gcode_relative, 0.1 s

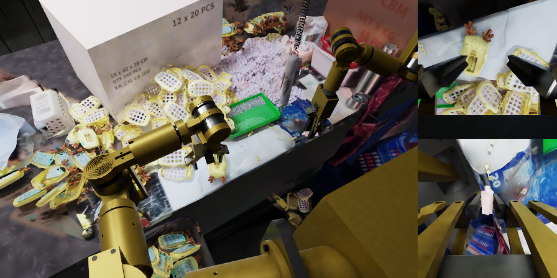R 377 -308 41, -1 1 -100, 94 -34 -2, 25. L 420 129 62, 12 -10 -99, 17 98 -8, 78. Camera -33 356 927, 52 -26 -81, -46 -89 0

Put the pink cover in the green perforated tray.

T1 G91 G1 X-2.7 Y22.8 Z7.1 A0.1 B-0.5 C2.9 S20.1
T2 G91 G1 X3.8 Y25.3 Z7.7 A-0.7 B2.0 C9.2 S77.6
